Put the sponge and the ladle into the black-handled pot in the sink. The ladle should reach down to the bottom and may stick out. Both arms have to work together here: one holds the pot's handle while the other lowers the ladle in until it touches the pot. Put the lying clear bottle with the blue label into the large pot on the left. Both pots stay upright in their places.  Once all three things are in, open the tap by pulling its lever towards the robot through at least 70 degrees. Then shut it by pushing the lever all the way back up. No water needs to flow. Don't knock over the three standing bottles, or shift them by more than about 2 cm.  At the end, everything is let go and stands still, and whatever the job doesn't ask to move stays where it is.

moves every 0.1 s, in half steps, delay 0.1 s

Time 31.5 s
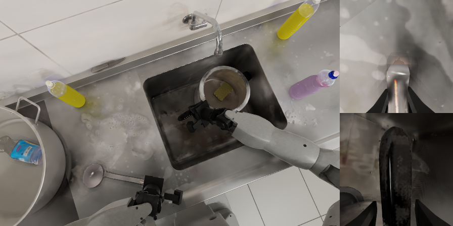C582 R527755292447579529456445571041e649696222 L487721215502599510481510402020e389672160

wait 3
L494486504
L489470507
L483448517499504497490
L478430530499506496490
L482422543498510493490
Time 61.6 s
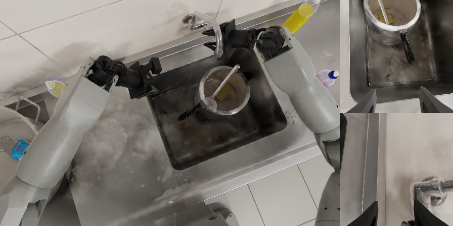C582 R531679341419551528478428566039e638686244 L490687302560580503526484405047e405647205

R503504499
hold
hold
R498486510
R495472519
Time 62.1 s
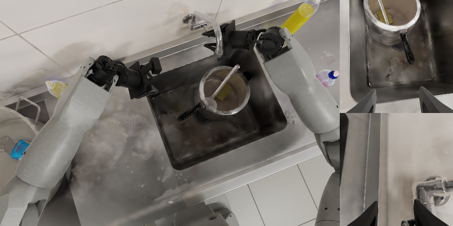C582 R532680341419552527477429567039e638685245 L490687302560580503526484405047e405647205

R493468525
R491462531
R488456521
R488452515
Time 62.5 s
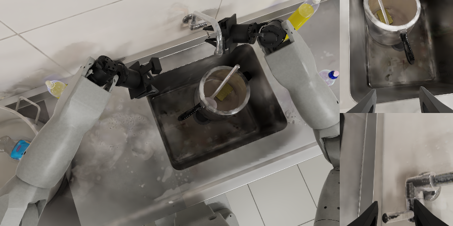C582 R532677345420553527477430568039e636684247 L490687302560580503526484405047e405647205

R488448515
R486444521
R485438529506502506500
R483436534505504508500
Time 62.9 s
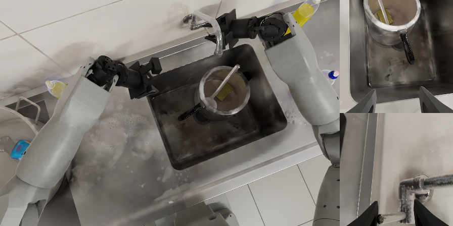C582 R531672346421556524473432569039e633681251 L490687302560580503526484405047e405647205

R484444539505504508500
R484454537504502506500
R486466533505502504500
R489470530505502504500
